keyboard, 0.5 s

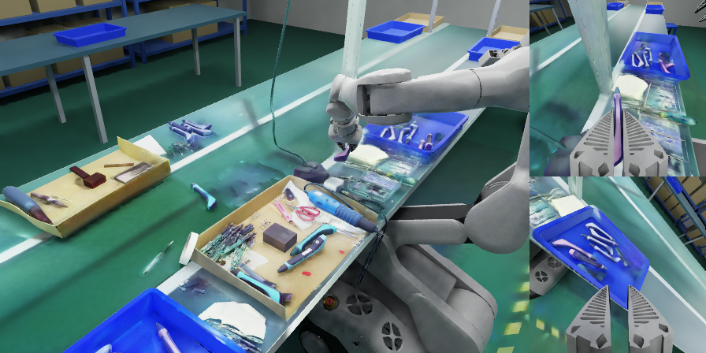R 790 597 1544, -36 82 45, 6 -46 88, 41. L 289 686 1284, 23 76 61, 93 0 -36, 18. Camera 792, 0 53 85, 100 0 0

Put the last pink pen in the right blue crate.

L> d56 r1 w32 e5 x18
